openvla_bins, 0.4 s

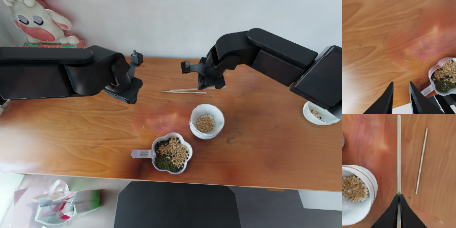R 107 -97 547, -26 41 88, -7 -91 40, 3. L -128 -47 485, 6 37 92, 90 37 -21, 23. Base. Camera 567, 0 -49 -87

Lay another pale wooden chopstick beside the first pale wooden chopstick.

110 111 157 132 132 139 0 128 128 128 128 128 128 60 128 128 128
